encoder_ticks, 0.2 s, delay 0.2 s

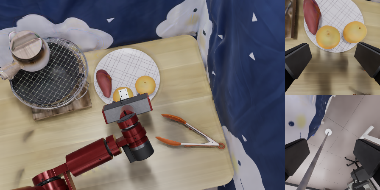R joints 137 -57 50 116 64 -123 -158, 289 -433 206, -1 0 -100, 61 -79 0, 78. L joints -104 -117 156 -69 26 88 -81, 451 68 107, 50 2 -86, 21 -97 10, 78. Camera 48 39 1259, 35 -2 -94, -6 -100 0
3607,1401,2612,3373,2779,650,254,78,863,716,3820,1265,2343,3053,1128,78

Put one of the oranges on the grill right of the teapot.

3607,1401,2612,3373,2779,650,254,78,850,708,3812,1343,2357,3010,1102,78
